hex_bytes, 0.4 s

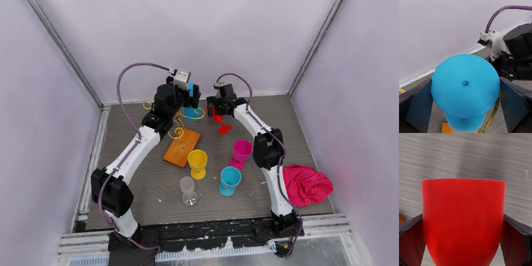R 76 884 682, -33 73 60, 94 18 30, 78. L -46 625 594, 42 13 90, 91 -1 -42, 75. Camera 979, -1 85 53, 100 1 0

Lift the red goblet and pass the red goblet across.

82A7F87E08168217F05307F68128078007F5802602
